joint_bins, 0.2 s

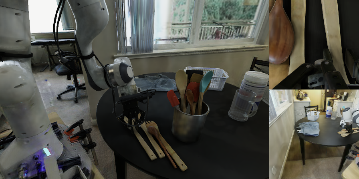R joints -4 13 -11 -151 -54 149 -33, 354 -161 18, -16 -44 -88, -94 33 0, 24. Camera 12 -564 514, 58 67 -46, 75 -66 -2

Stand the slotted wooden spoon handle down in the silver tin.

124 101 129 121 149 116 101 1
